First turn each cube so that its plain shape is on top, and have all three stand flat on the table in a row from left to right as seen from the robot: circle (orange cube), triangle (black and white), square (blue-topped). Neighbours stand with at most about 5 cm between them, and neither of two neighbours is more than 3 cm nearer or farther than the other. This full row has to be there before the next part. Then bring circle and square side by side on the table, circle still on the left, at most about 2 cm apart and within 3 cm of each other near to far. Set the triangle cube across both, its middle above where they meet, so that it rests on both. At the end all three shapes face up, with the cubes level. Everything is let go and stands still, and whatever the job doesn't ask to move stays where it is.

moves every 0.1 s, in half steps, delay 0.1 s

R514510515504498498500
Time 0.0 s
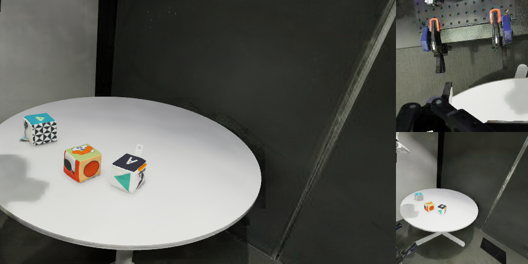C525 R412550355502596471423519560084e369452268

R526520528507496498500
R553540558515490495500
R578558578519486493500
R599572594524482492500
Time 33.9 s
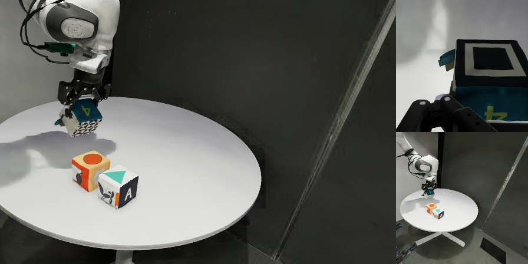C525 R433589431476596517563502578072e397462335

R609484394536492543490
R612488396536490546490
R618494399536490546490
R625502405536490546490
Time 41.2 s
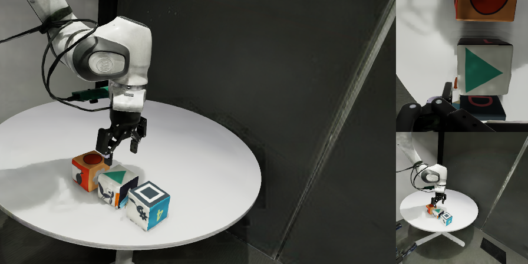C525 R468602402500600500551500586084e402464337

hold
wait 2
R503524503
R507546507
R509560508
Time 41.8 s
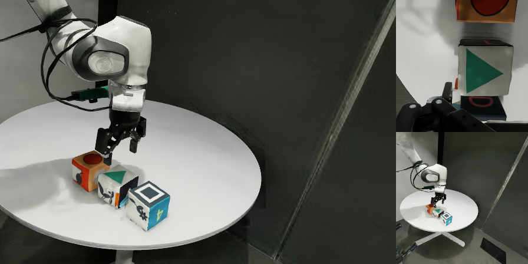C525 R467603401499600500551500586084e403465337

R512570508500500497500
R513574509
R513572509
R512570511
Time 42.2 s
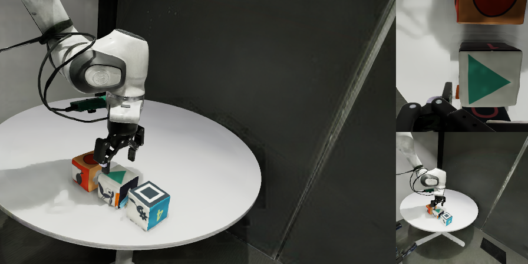C525 R467611401500600500553500585084e404468341

R513566512
R512556508
R509546505500498500500
R507534504
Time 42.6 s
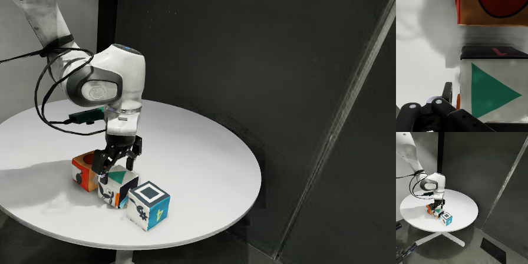C525 R466618401500600500553500585084e406471344

R510524507
R512518508
R513516509
R512514511
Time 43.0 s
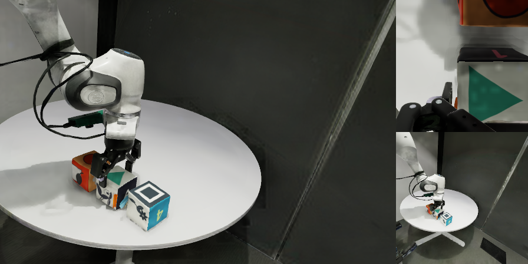C525 R466619400500600499553501585084e406472345

R510514509
R510514509
R509512505
R506508503
